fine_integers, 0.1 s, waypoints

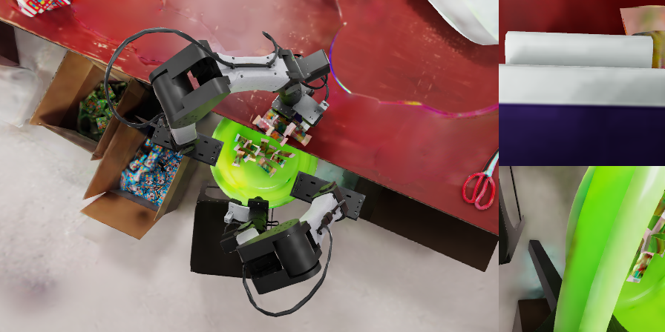R -98 -44 -102, 43 10 -90, 87 23 44, 15. L 202 -47 27, -12 -32 -94, -95 30 2, 63. Camera -13 -4 865, 2 3 -100, 36 -93 -2
-9771,-4404,-10187,17141,22306,5068,1457,20208,-4742,2695,16781,-22904,2753,6267

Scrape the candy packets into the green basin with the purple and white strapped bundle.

-9828,-4470,-10230,17131,22264,5107,0,14627,-3523,3643,17191,-22707,2789,6295
